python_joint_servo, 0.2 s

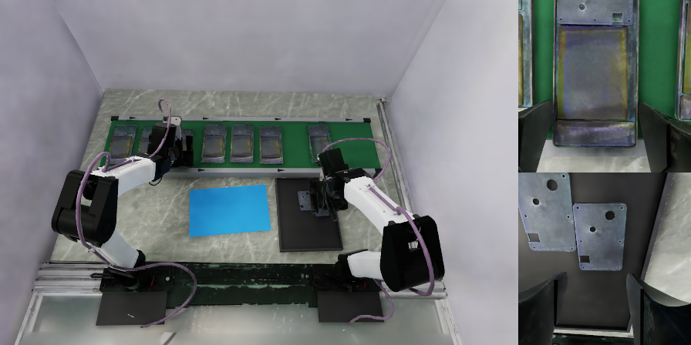R joints 14 74 41 -42 3 9, 210 -253 45, 26 2 -97, 8 -100 0, 59. L joints -14 94 48 1 -11 -8, 395 231 59, 73 1 -68, -1 -100 -2, 80. Camera -181 -15 962, 49 -3 -87, -1 -100 3
right.servo_j([0.252, 1.293, 0.718, -0.727, 0.047, 0.160])
right.gripper.move(0.059)
left.servo_j([-0.247, 1.632, 0.845, 0.022, -0.194, -0.135])
left.gripper.move(0.080)

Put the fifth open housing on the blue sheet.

right.servo_j([0.251, 1.291, 0.719, -0.730, 0.046, 0.160])
right.gripper.move(0.060)
left.servo_j([-0.237, 1.612, 0.855, 0.107, -0.200, -0.109])
left.gripper.move(0.062)
